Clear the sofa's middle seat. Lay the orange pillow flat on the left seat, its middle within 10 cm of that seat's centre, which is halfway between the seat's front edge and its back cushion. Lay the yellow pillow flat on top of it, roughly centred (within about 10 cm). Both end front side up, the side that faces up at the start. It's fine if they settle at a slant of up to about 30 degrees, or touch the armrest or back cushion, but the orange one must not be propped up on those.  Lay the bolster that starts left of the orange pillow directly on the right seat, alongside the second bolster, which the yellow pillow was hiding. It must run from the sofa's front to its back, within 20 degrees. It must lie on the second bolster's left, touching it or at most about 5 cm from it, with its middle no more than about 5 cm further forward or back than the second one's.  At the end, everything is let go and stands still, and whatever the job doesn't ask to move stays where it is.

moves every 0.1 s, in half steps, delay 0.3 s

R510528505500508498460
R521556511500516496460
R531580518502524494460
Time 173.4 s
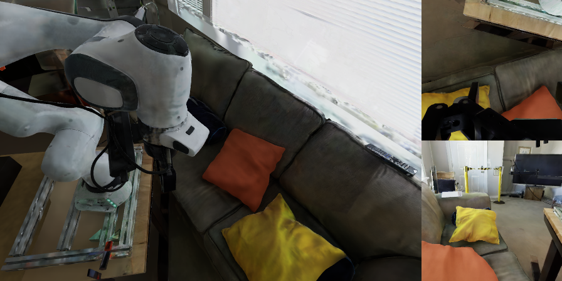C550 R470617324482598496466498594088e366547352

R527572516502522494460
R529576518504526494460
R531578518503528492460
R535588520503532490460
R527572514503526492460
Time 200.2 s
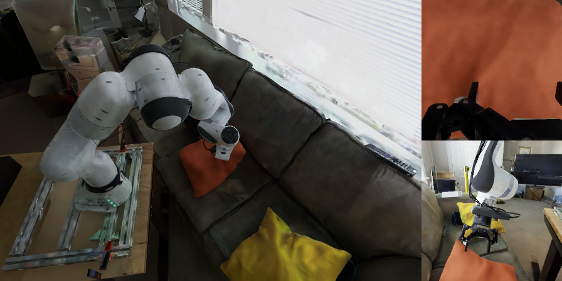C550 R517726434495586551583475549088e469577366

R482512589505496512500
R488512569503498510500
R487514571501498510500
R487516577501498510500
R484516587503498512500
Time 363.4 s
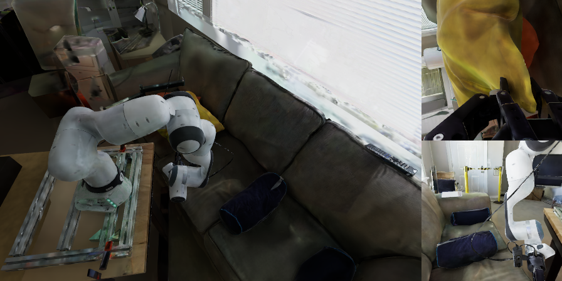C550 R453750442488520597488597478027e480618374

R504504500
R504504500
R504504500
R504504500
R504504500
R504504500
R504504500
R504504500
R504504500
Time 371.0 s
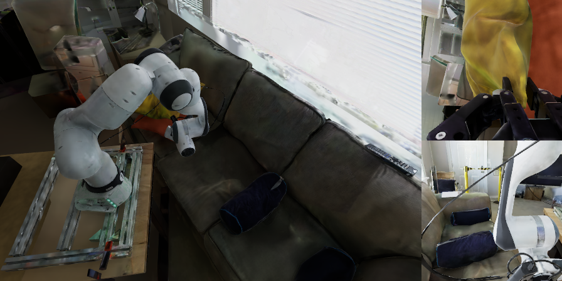C550 R446726487467523592529595487021e466595397

R474510528492494499490
R472510526494492498490
R473510520494494498490
R477510514494494500490
R479512509494494500490
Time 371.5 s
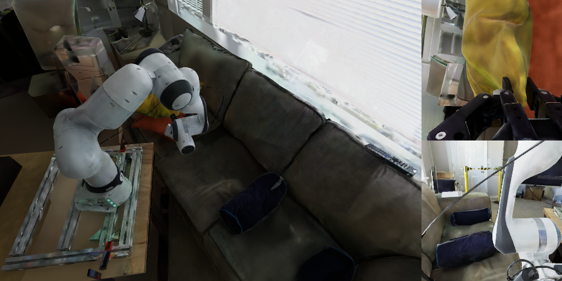C550 R445726490466523591529595486021e466595399

R480510507494494500490
R480510505494494498490
R480510505494494498490
R480510505494494498490
R484510503494496498490
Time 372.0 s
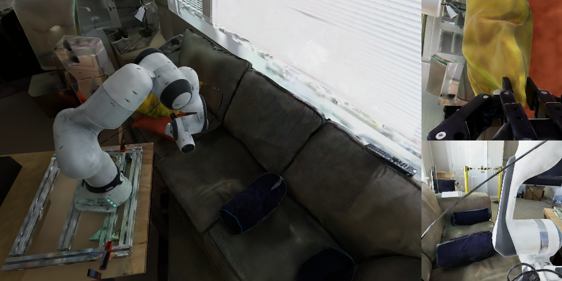C550 R445726491466523591529595487020e465596400

R490508499
R496506496
R498504496
R498504496
R498504496
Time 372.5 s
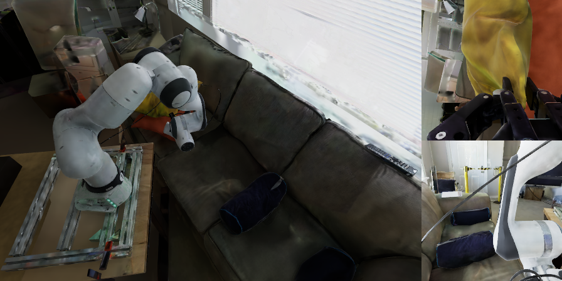C550 R442726493464525590530594485020e464596401

R500502496
R500502496498500500540
R500502496498500500540
R500502496498500500540
R500498498500500500539
R504494500502502502530
R506494500502502502522
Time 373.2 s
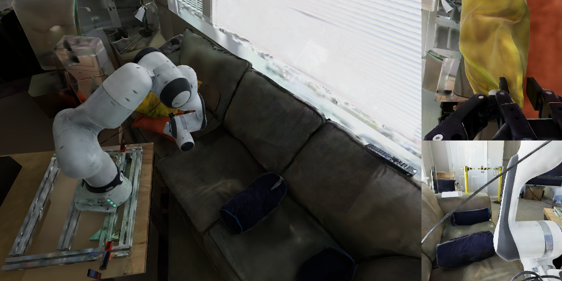C550 R441728492464527589530594484037e464596401

R508494499502502502513
R508494499
R508494499
R506494498
R506494498
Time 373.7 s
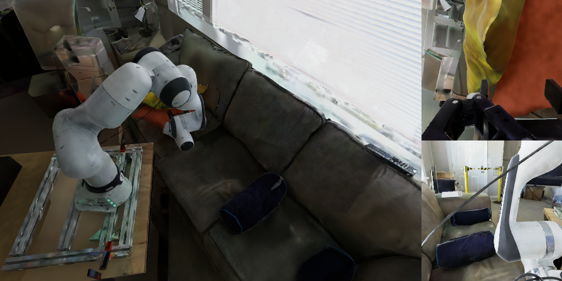C550 R441728492463527589530594484067e464596402

R504494498
R502494498
R500496498
R498498498
R496498498
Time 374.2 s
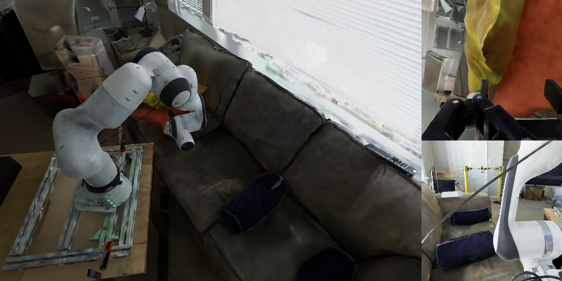C550 R442727492464526590530594484067e464596401

R496500498
R496500498
R496500498
hold
hold
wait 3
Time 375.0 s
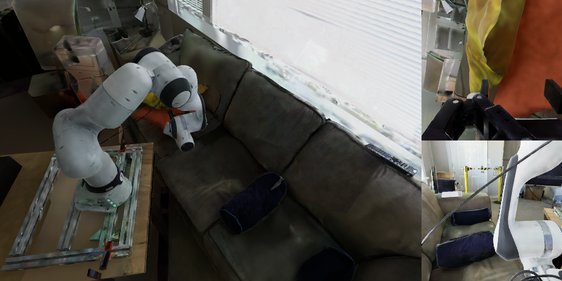C550 R442727492464526590529594484067e464595401

R510490473500500498520
R521484447500500498520
R521482447500500498519
R528476432502498498510
R529474422
R520478437
R526478432500498498500
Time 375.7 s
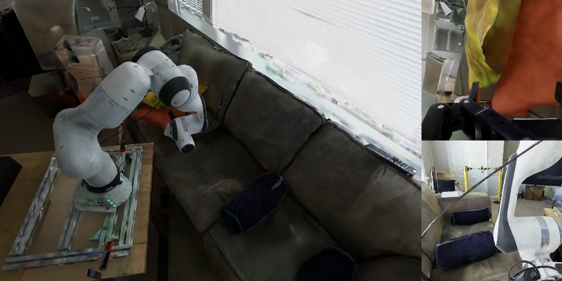C550 R445726486465527590529594483088e465593398

R527476428498498496500
R529476428496496496500
R539474423492496495500
R547474423489498493500
R553474420487498491500
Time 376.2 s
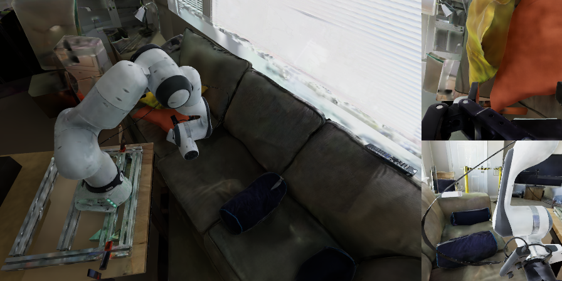C550 R451723473466528590530594482088e466587392

R538480439489498493500
R542484441483498491500
R548490441479498489500
R558492434475498488500
R547492447479498489500
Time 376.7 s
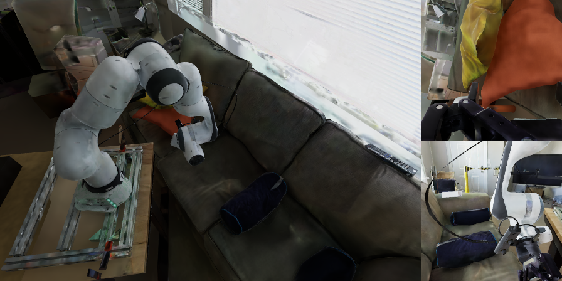C550 R461719461469534589535591477088e464579386

R550490445479500489500
R552492440477500487500
R562494432473500486500
R549496447479500487500
R552494444479500487500
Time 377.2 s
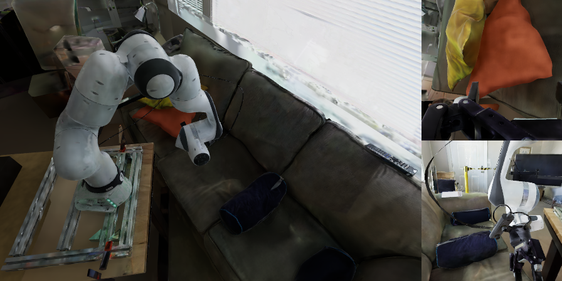C550 R471717451474546585541585467088e460572384

R554496440477500487500
R564498432473500486500
R551498447479498489500
R552498444479500489500
R554500440477500487500
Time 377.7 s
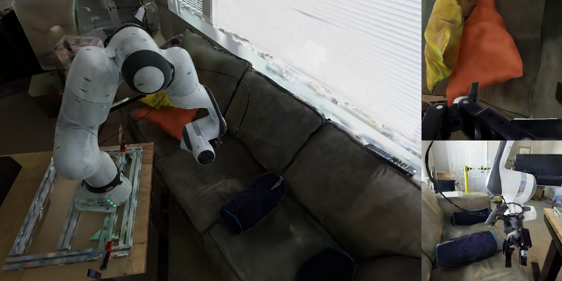C550 R481716441480558579547576456088e457567381

R564504432473500486500
R551502447477500489500
R555504446477500487500
R558508442477500487500
R566510434475500486500
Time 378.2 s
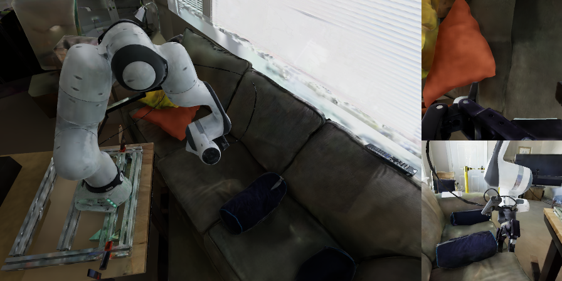C550 R492716430486568572552567446088e454563379

R555510450479498489500
R561512448479498487500
R565516446477500485500
R572518435473500484500
R559516450479498487500
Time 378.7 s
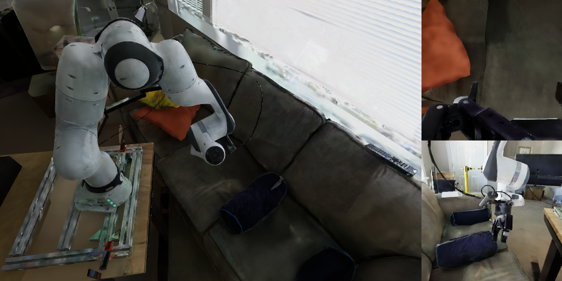C550 R500716419493576565555557439088e453562377

R561518448479498487500
R564524444477498487500
R572530433473498486500
R559530450479498487500
R561536448479498487500
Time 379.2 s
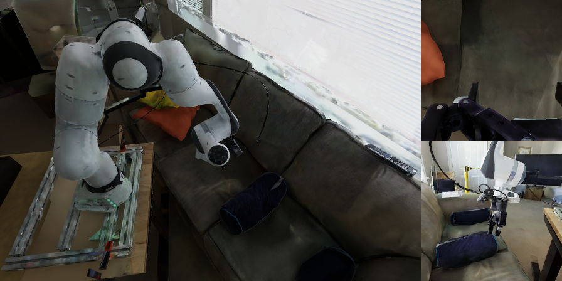C550 R510717409501583556557545432088e453562377

R564542442477496487500
R574546431475496486500
R561542446479494487500
R562544444477494487500
R566546440477496485500
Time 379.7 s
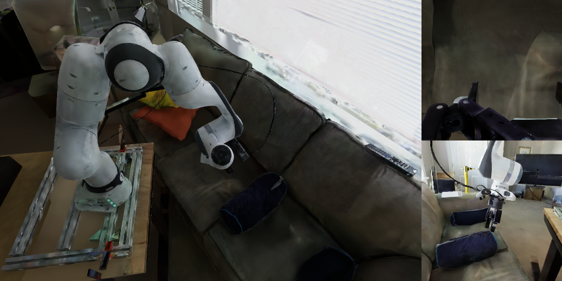C550 R519719398508588546557534425088e455564377

R574548431475496484500
R563542446479496487500
R564544444479498485500
R570546439479498485500
R578550431477498483500
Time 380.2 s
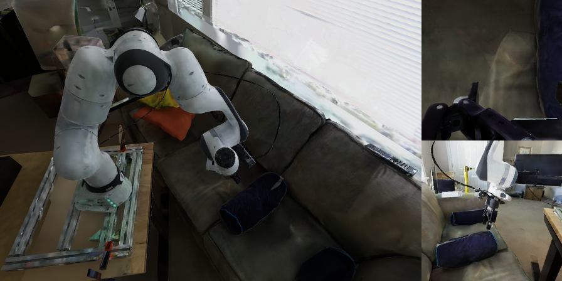C550 R528723386514592536559521422088e459568377

R565544446481498485500
R567556450481498485500
R569566451481498485500
R577578447479498485500
R564568460483498487500
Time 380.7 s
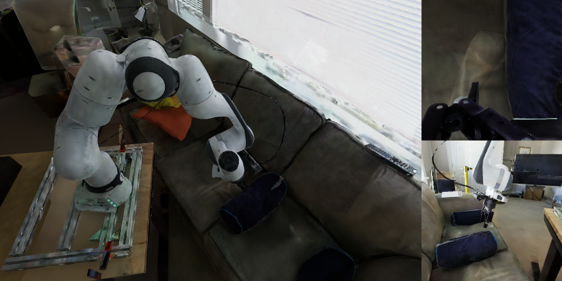C550 R536728376521594526559509420088e464574378

R558576468483498489500
R553576477485498491500
R551574483487498491500e542584497
R545566487489498493500e536574496
R540562493489498493500
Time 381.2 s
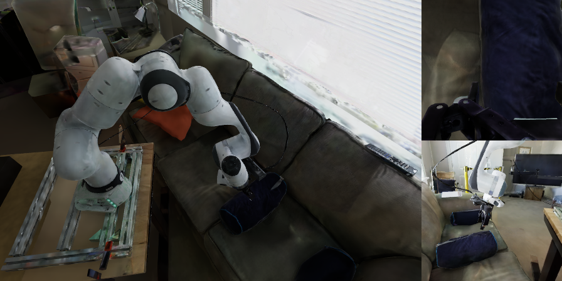C550 R544736370527595518558499419088e469583380

R534556498492498495500
R530550500494498494500
R526546500494498494500
R522544501494498494500
R520542501494498494500
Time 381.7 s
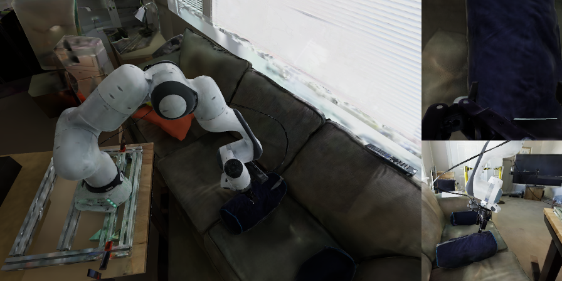C550 R548744369529595514558495419088e473591381

R520542501494498496500
R518540501496498496500
R516534501496498496500
R514530499
R512526499
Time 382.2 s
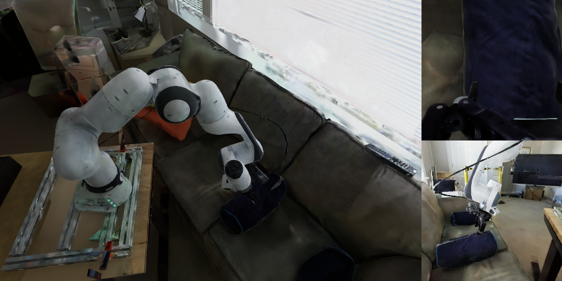C550 R550747369530595513558493419088e474595381

R510522499
R510522499
R508522499
R508520499
R506516498
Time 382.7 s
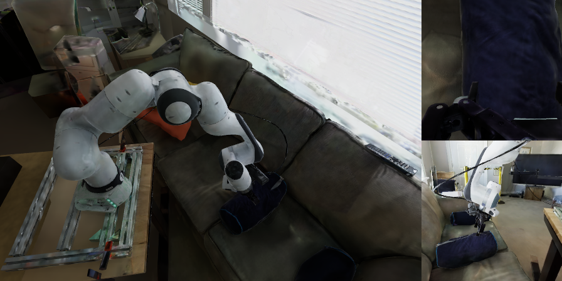C550 R551748369531594513558492419088e475597381

R504508498
hold
hold
R500494502
R498496502
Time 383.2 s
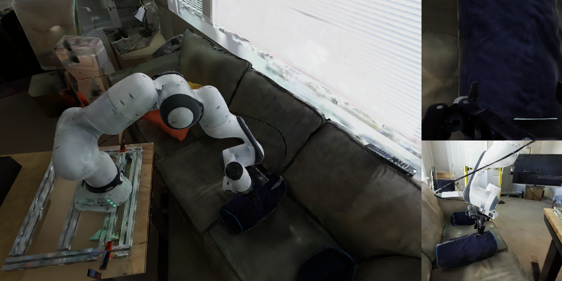C550 R552752368531594512558491419088e476600380

R496496502
R496496502
R496496502
R496496500
R496496500
R496496500
R496496500
R496496500
R496496500
R496496500
R496496500
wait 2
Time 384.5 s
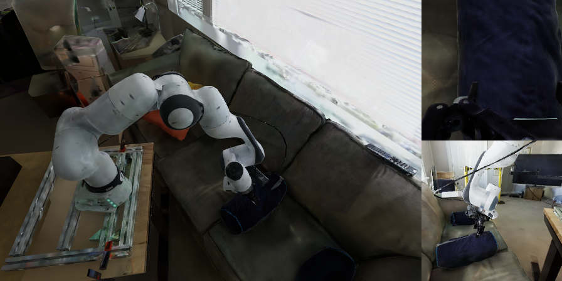C550 R552751369531594512558491419088e476600380

hold
hold
hold
hold
R504506502
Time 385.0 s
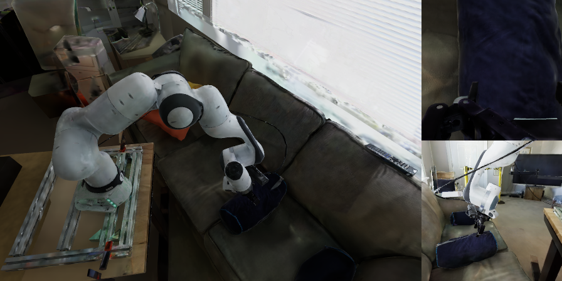C550 R552751368531594512558491419088e476600380

R508512499
R510516499
R514522497
R516526497500498500500
R520532495
R522536495
R524538492
R525540490
R527538490
R527538488502498502500
R527538488
R527538488
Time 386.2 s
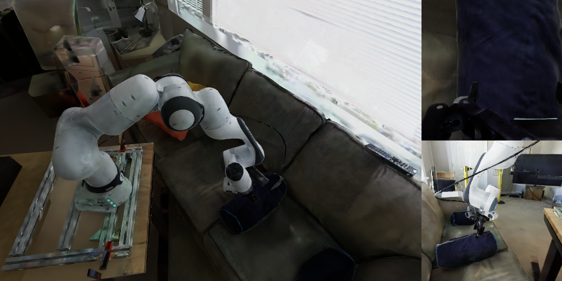C550 R553754369531594512559490420088e476602380

R527540488
R527540488502498500500
R523536490
R522536493
R522536495
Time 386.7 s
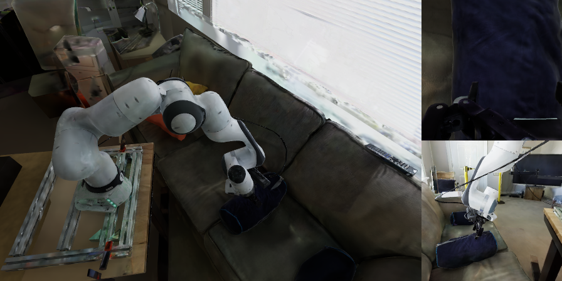C550 R555757368531594512559491420088e477606380

R522538495
R522540495
R522542495
R522542495
R522542495
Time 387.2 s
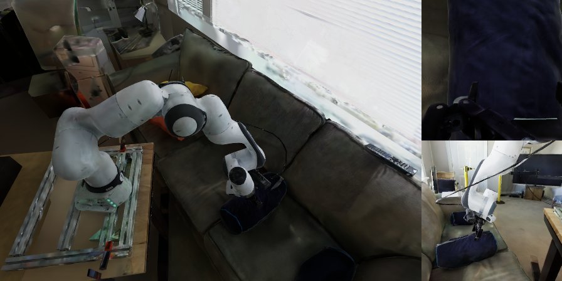C550 R556760368531594512559490420088e478609380

R522542495
R522542495
R522542495
R520542495
R520542495
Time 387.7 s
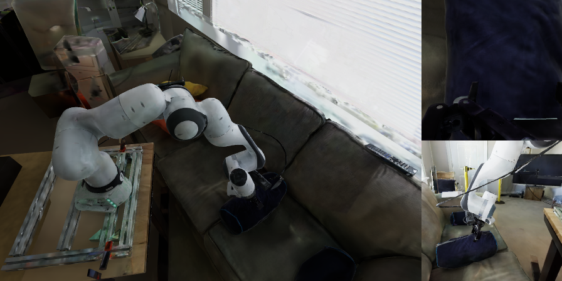C550 R558763368531594512560490420088e478613380

R520542497
R520542497
R520542497
R516544495
R512544493
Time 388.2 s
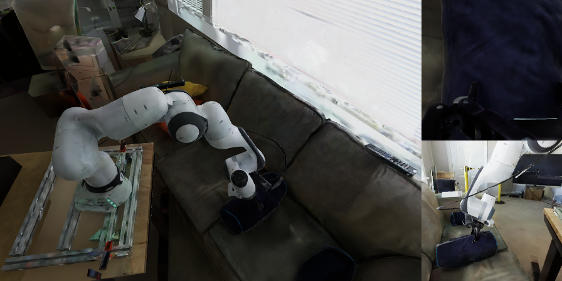C550 R559766368532594512559490420088e479617380

R500500500500500500500
R500500500
R498498500
R496502498
R496502498
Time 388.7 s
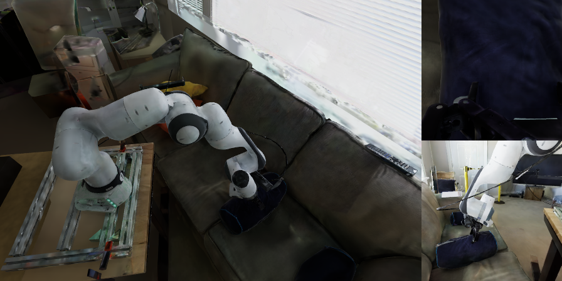C550 R561766369532594512559490420088e479618380

R496502498
R496502498500500500460
R496502498500500500460
R496502498500500500460
R494508496498500502460
R494510494498500502460
